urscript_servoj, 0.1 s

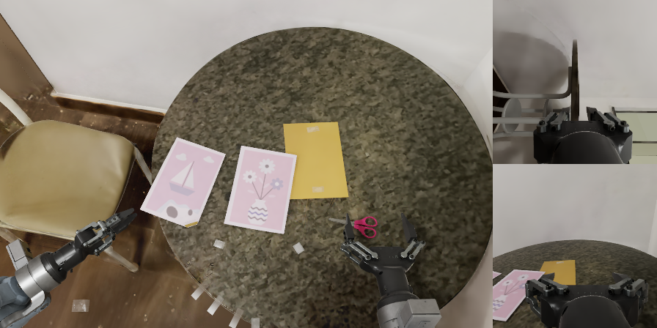R joints -96 82 34 127 11 -16 -4, 427 -221 105, 95 11 -29, 10 -99 -5, 103. L joints 15 -26 87 -71 -146 10 73, 416 272 -1, 67 -74 -1, 1 -1 100, 31. Camera 151 0 910, 41 3 -91, 8 -100 0
servoj([-1.6779, 1.4266, 0.5978, 2.2195, 0.1882, -0.2813, -0.0702]) # right
rq_move(0) # right
servoj([0.2682, -0.4596, 1.5139, -1.2411, -2.5550, 0.1727, 1.2793]) # left
rq_move(180) # left

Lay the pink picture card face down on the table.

servoj([-1.6268, 1.3899, 0.5428, 2.2280, 0.3220, -0.3407, 0.0181]) # right
rq_move(17) # right
servoj([0.2494, -0.4925, 1.5006, -1.2647, -2.5709, 0.1571, 1.2319]) # left
rq_move(222) # left
